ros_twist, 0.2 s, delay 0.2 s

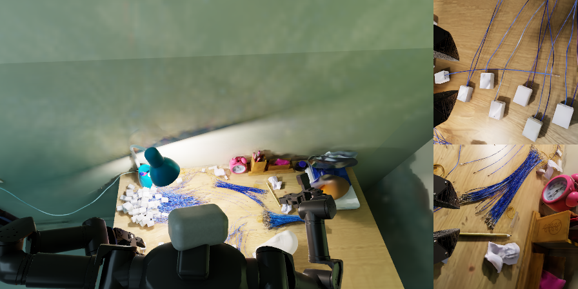R 424 -411 118, 40 39 -83, 47 -86 -18, 27. L 147 257 117, 0 -32 -95, 95 31 -10, 40. Camera -106 -42 1388, 56 -1 -83, 1 -100 3

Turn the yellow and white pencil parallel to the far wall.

right_twist: {linear: {x: 0.039, y: 0.006, z: -0.036}, angular: {x: -0.05, y: 0.08, z: 0.00}}
right_gripper: {position: 0.026}
left_twist: {linear: {x: 0.000, y: 0.000, z: 0.000}, angular: {x: 0.00, y: 0.00, z: 0.00}}
left_gripper: {position: 0.041}
